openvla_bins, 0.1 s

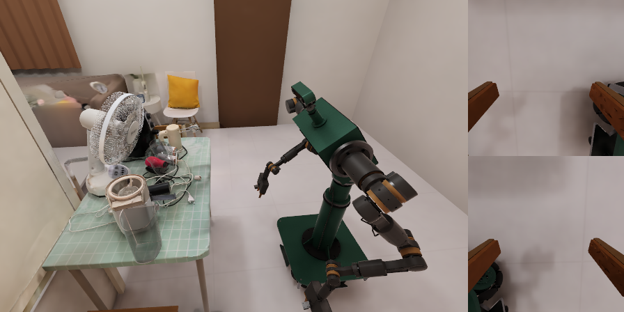R 197 292 1790, -22 82 53, -8 -56 83, 72. L 364 758 1109, -21 82 53, -11 -56 82, 72. Base. Head 0 30. Camera 808, 0 -83 -56

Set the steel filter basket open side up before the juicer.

128 128 128 128 128 128 254 128 128 128 128 128 128 255 132 127 128 128 128
